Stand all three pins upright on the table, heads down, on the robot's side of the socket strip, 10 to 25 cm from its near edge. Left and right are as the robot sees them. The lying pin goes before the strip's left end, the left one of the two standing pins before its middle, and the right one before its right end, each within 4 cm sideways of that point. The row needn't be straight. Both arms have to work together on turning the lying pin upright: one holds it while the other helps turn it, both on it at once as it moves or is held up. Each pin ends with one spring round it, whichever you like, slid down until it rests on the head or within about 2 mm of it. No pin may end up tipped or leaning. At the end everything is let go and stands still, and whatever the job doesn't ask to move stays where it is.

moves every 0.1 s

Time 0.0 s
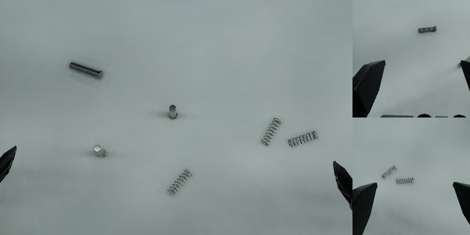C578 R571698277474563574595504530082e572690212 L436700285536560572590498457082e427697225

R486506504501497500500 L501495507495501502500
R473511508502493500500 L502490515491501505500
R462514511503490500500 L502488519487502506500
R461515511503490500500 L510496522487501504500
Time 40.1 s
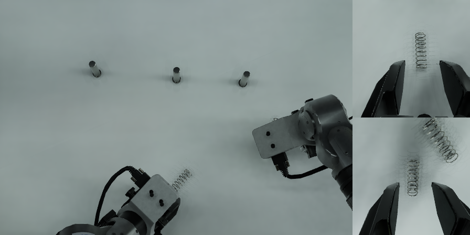C578 R558734289504600501467501594034e571674247 L501734266548572550572500431037e444711228

R506503499
R503502499
R504500501
R504499501
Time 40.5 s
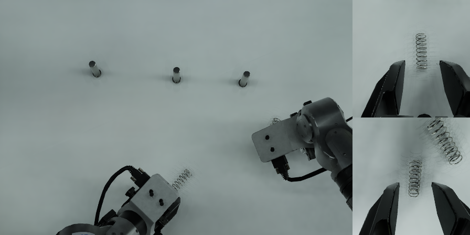C578 R558735288505600501465501594034e572674247 L501734267548572550573500431037e444711228

R505499501
R504499501
R502500501
hold
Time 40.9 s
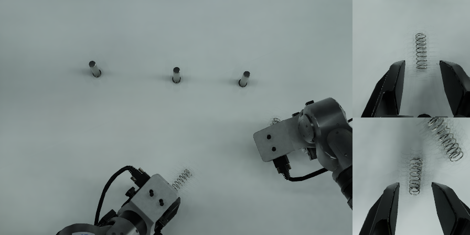C578 R559735288505600501466500594034e572674247 L501734267548572550573500431037e444711228

hold
hold
hold
R499508501501501495500 L505508504500499500500
R499515501503501490500 L509515507500498500500
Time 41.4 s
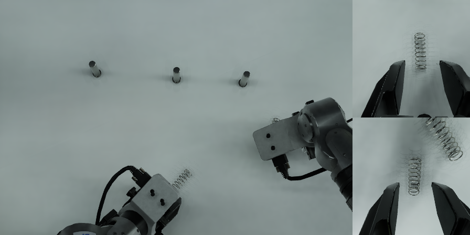C578 R559736289507600502468500595034e571675247 L502735267548572550573499432037e444711229

R500519500504500488500 L510520512
R500518499503499488500 L510520512
R501514500502499491500 L508516511
R500511499502499493500 L507512508
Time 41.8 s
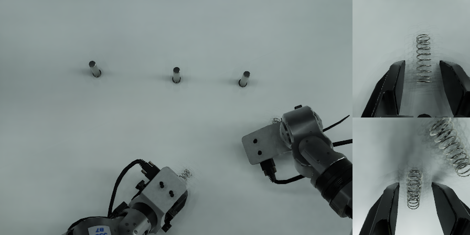C578 R559742289519598506468501595034e569678249 L505742270546573551574500433037e446711231

R502506499501500496492 L504506505501499500489
R501504499500499498492 L501503503501499500489
R500502498499499499495 L499502501501500501494
R500502498 L499502500
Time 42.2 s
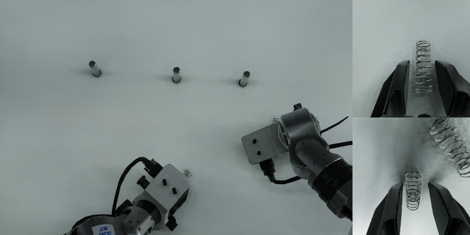C578 R559742289521598507469500595027e568679249 L506742271547571552574500433027e447711231

R499502498 L499502500
R499502498
R499502498499499500482 L498502500500500501482
R499502498499499500483 L498502499500500501482
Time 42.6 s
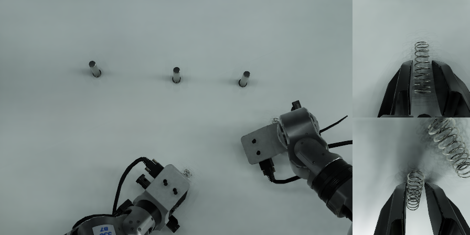C578 R559742290521597508468499595017e568679249 L506742271548571552574499433018e447711231

R500502497499500500490 L499501499500499501490
R500502497499500500494 L499501499499500501495
R500502497499500500494 L499501499499500501495
R500502497499500500495 L499501499499500501495
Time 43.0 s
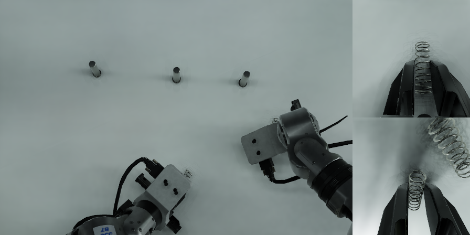C578 R559742290521597508468499595015e568679249 L506742271547571552574500433015e447712231

R500497497499500500504 L499500500500500501504
R500493497499500500490
R497485501498506505490
R493478509499513509504
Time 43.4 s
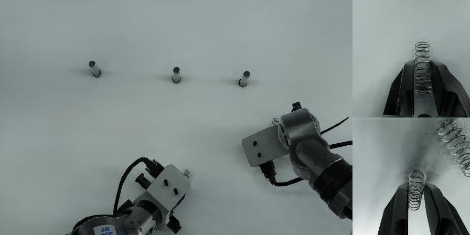C578 R559741288520598504470503595015e568678249 L506742271547571552574500433015e447712231

R488475518500518513500
R486476522500520514500
R482477525500521515500
R482476526501521515500
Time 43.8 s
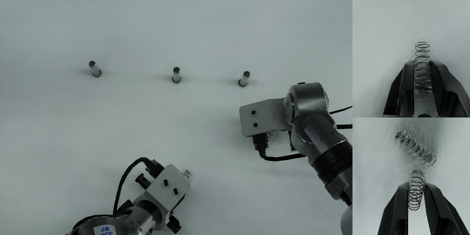C578 R553734294505600499491502600015e566677253 L506742271547571552574500433015e447712231

R482476526502521515500
R482475526502521515500
R481475526503521515500
R482475526504521514500
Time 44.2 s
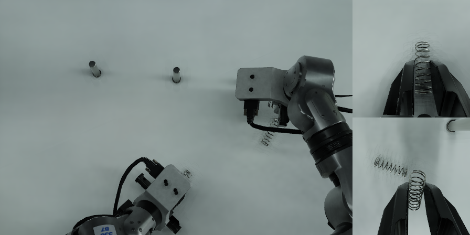C578 R547728302489599500515502599015e561675258 L506742271547571552574500433015e447712231

R483476526505521514500e489488512
R482476526505520514500e489488511
R483478524506520514500
R482481522506520514500
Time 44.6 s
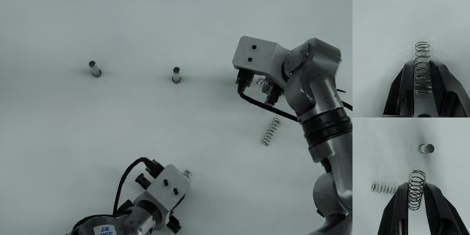C578 R541722309476597508537502593015e557673261 L506742271547571552574500433015e447712231

R484479524508521513500
R483478524509520513500
R485480522510520513500
R485481521510520512500
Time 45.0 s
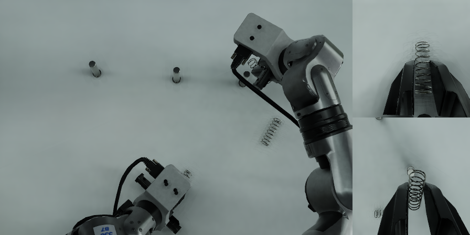C578 R537718315466591523558501581015e556674262 L506742271547571552574500433015e447712231

R485483519511519512500
R486485518511519511500
R489487516512519511500
R489488514513519510500
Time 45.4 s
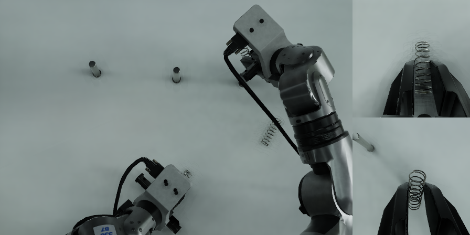C578 R533718320464584540575501566015e555679261 L506742271547571552574500433015e447712231

R493491512513517509500
R495491510512514507500
R498491509511512505500
R498492507509509504500
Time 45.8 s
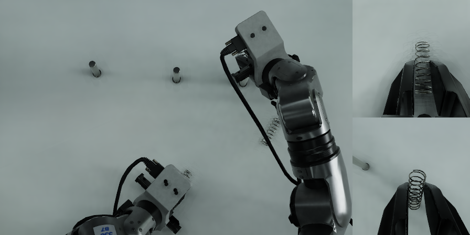C578 R531719321466577553585501552015e554687257 L506742271547571552574500433015e447712231

R499494506508507503500
R499495505507506502500
R499494505506504501500
R499491505505502501500
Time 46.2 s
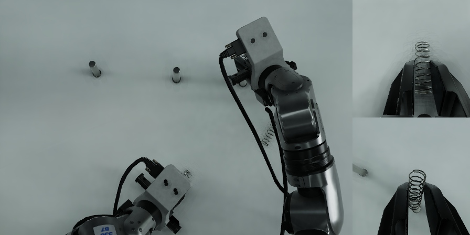C578 R531721321468574559589502546015e553691255 L506742271547571552574500433015e447712231

R499490505504500500500
R498491504504500500500
R498491504504500500500
R498491504504499500500
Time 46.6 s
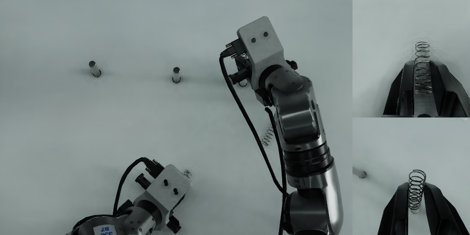C578 R531720322468573560589501546015e553691255 L506742271547571552574500433015e447712231

R498493503
R499495502
R500497501
hold
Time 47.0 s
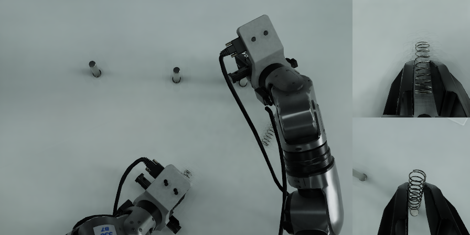C578 R531718323468572561589500546015e553691255 L506742271547571552574500433015e447712231

hold
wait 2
R500505499 L500496500
R501510497 L500491500
R502511496 L490486508499502499500
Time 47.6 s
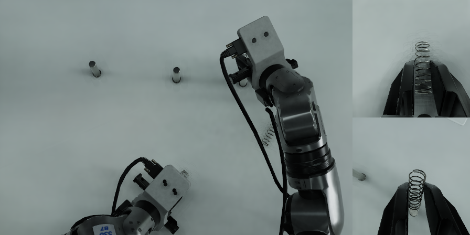C578 R531720322467572562588500547015e553691255 L504742271545573551574502433015e446711232

R501509496 L482481516500504498500
R501505497 L478477521500505496500
R501505497 L478483522500505495500
R502504496 L476489525500504495500
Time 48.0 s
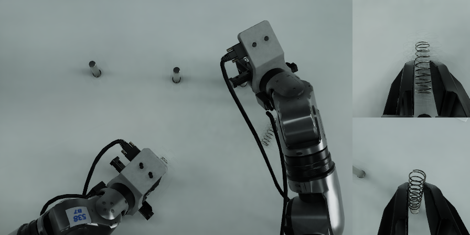C578 R531721321467571562588500547015e553692253 L494739277546575547570502429015e438706236

R502504497 L475493528501503495500
R502503496 L475496530502502495500
R502503496 L475499531503502495500
R503503496 L477500530504501495500
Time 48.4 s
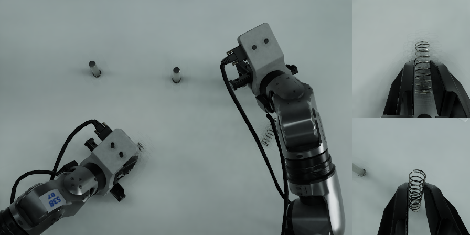C578 R531721321467571562588500547015e554693253 L484741284549575543568498426015e431699237

R503503497 L487497522505501496500
R503503497501501501500 L490496520505500497500
R503502497503501502500 L491497518504500497500
R502501498504501503500 L489499517504500498500
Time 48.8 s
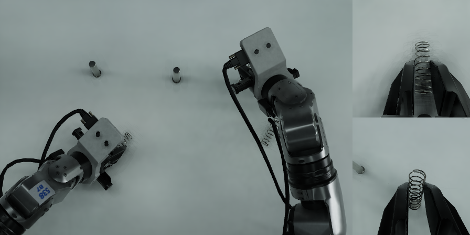C578 R532722320467570563588500547015e554695251 L479742289551574544567498426015e429697237

R502499499509500505500 L493500515504500498500
R502499498512501507500 L494502512503500499500
R501498498510500506500 L496502508
R501497498511500506500 L496502505
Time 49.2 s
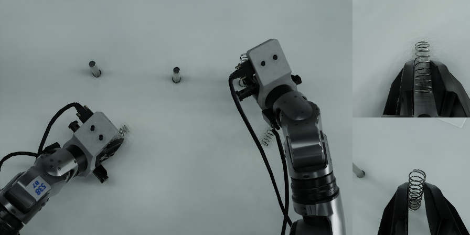C578 R533722319463560571588500547015e555699245 L479742291553571545566498425015e429696238

R502498497514500507500 L497502502
R502498496518501510500 L497502502
R501498497518500510500 L497501502
R502499497518500509500 L497501502
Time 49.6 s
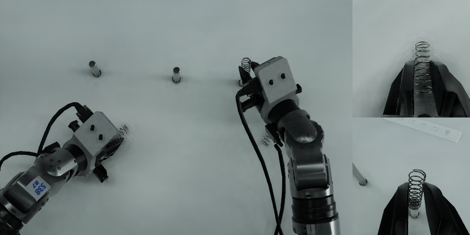C578 R533722318458541580589500547015e555703237 L479742292554571546566498425015e429696238

R504501498517500508500 L497501502
R503502497513500507500 L497501502
R503504498510501506500 L497501502
R502505498505501503500 L497501502
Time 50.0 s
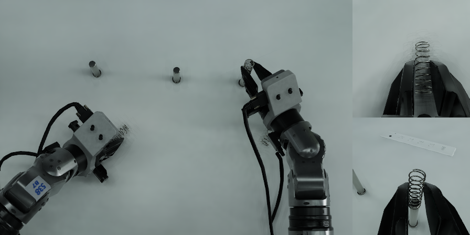C578 R534721318455525586589500546015e553705233 L479742292554571546566498425015e429696238

R501505497 L497501502
R501505497 L497501502
R500505497 L497501502
R500504497 L497501502
R500505497 L497501502
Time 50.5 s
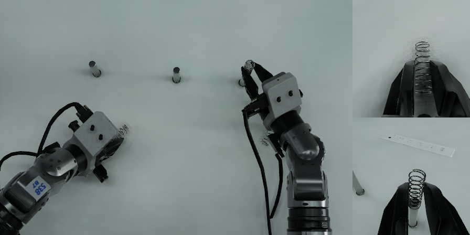C578 R534722318456524586589500546015e552706233 L479742292554571546566498425015e429696238

R500504498 L497501502
R500502499 L497501502
R500502499 L497501502
L497501502
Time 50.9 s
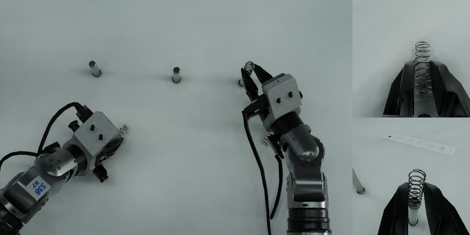C578 R534722317456524586589500546015e552706232 L479742292554571546566498425015e429696238

L497501502
L497501502
L497501502
R500508500 L497501502500500501520
R500516500 L497501502500500501520
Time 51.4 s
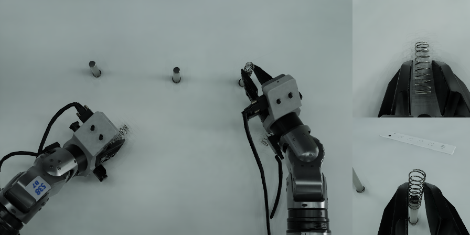C578 R534724317456524586589501545015e552706232 L479742291554571545566498425026e429696238

R500521500 L497501502501499501514
R499521501 L496501503
R498519500 L496497503
R498517500 L496493502
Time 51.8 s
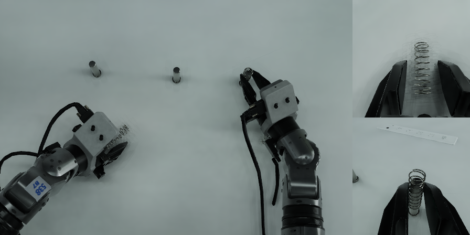C578 R534731317456524587589501545015e550706234 L478742291553571545566499425033e429696238

R498509500501499500538 L495483501495499507500
R498504500501499500538 L496473501490499511500
R498500500500499500527 L501473502487500514500
R498499501500499500507 L502482500486500515500
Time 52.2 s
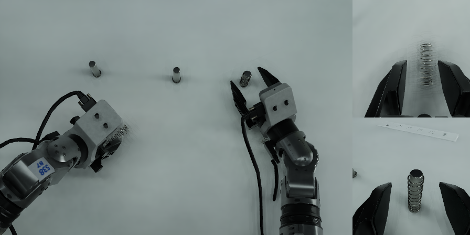C578 R534733317456524587589501545051e549706234 L477736292541584537566501425033e431693246

R499497499 L501492498484500515500
R500494497 L499495499484499516500
R502492494 L499497499484499516500
R503491492 L500497500484499516500
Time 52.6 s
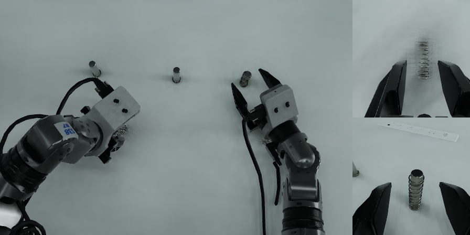C578 R535732315455524586589500546052e550707232 L477734292521595521566502425033e440692258

R505488491 L500500501487499512500
R505485489 L504505499489499508500
R506486488496494498500 L505505500494499503500
R506487486492488496500 L505499502
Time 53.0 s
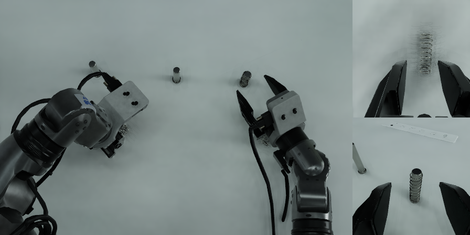C578 R537728311452528584587499550052e554706229 L476736291509599509566501425033e445686264

R505492487489484493500 L506496504
R502497488487484493500 L507494505502499496500e496487504
R500501489487484492500 L507494506502499497500e495484504
R500504489486484491500 L508494505502499496500
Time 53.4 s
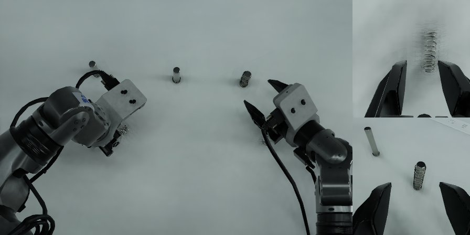C578 R538727307441544568575499566052e561700231 L476735292509599510566501425033e444684265

R501505489487484490500 L509498501500500497500
R503507490487484489500 L503497502
R505509490488484488500 L500497503
R506508490489485487500 L500497503e495486502
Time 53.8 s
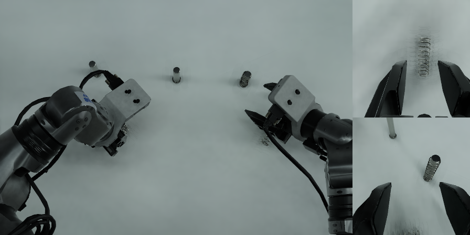C578 R538728304435559548559500581052e565695237 L477734292511599510566500425033e444683266

R507508490490485487500 L500499502e496486502
R507508490491484487500
R507507492492484486495 L501503496
R507506492493484486495
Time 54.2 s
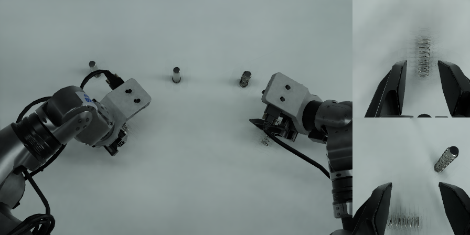C578 R539730301437573528541500591049e566690243 L478735292511599510566500425033e444680266

R508506492494484485495
R508506492495483486500 L499499502
R509505493496483486500 L500499502
R509504494497483486500 Le498492501
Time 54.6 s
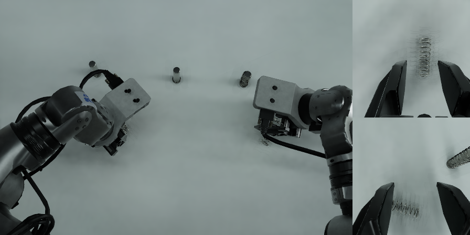C578 R540731298445583511520500598046e565687248 L477735292511599510567500425033e443680266

R509503494498483486500 Le498492501
R509503495498482486500
R509502495499482486494 L501502498
R508502496500482486494
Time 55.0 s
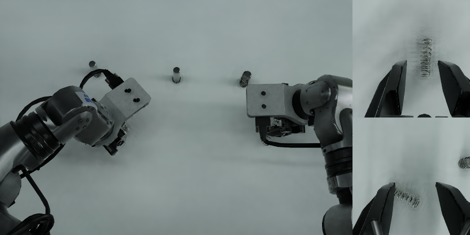C578 R541733296458591498497501600042e564684251 L477735292511599510567500425033e443678267

R507502495501481487495
R507500496502481488500e502487506
R507500497503481489500e503486505
R506500496503481490500
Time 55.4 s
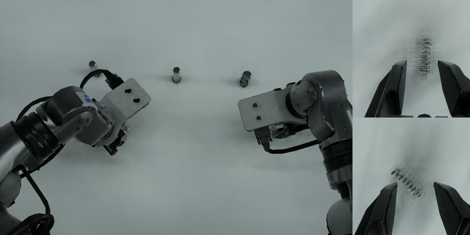C578 R544733294474596491473502596039e564681253 L477735292511599510566500425033e443678267

R502501496504480492500
R505499498505480491500
R506497500506480491495
R505497500507480492495
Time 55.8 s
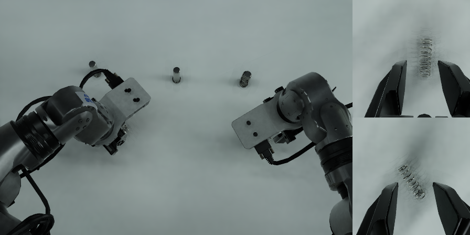C578 R544734292486598490450502586036e564679254 L477735292511599510567501425033e443678267

R505497500507480493500
R505497500507479493500e505487501
R505498500507479494500e505486501
R505498499506479494500
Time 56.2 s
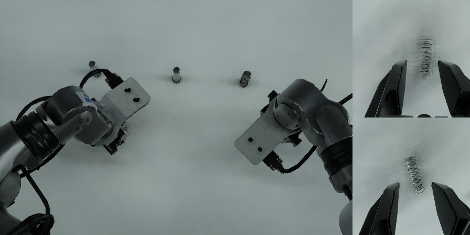C578 R546734291496600495429501570034e566676253 L477735293511599510567501425033e443678267

R502501498506480496500
R503500501507480495500
R503501503508484496500
R502503503507488497500
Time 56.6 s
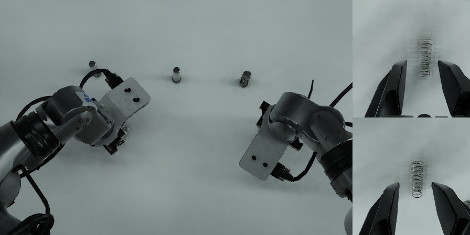C578 R546735290501600500415501552034e567675253 L477735293511599510567501425033e443678267

R502501504505494499500
R502499504503498499500
R503497505
R503497505
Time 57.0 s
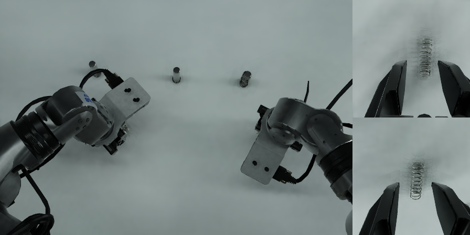C578 R546736290502600503412501548034e567675252 L477735293511599510567500425033e443678267

R503497505
R502497505
R502497505
R501497504
R501498503
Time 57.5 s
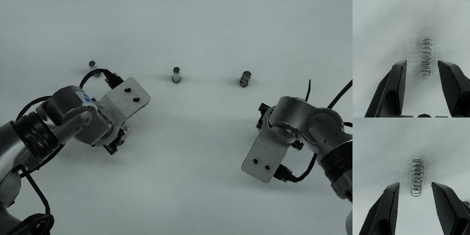C578 R546735290503600503413501548034e567675252 L477735293511599510567500425033e443678267

hold
hold
hold
hold
R498507501504501498500 L502508499497499503500
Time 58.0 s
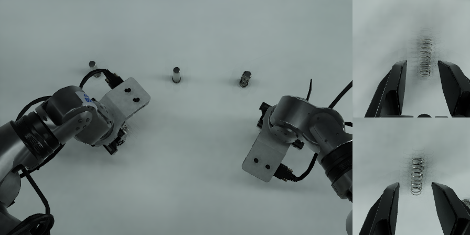C578 R547735291503600504413500549034e567675252 L477735292511599510567500426033e444678267

R496514501509502495500 L505515498494499507500
R495518500511501494500 L504520499492499509500
R495517500510500494500 L500520500493499510500
R497514500507499496500 L496517503495499509500
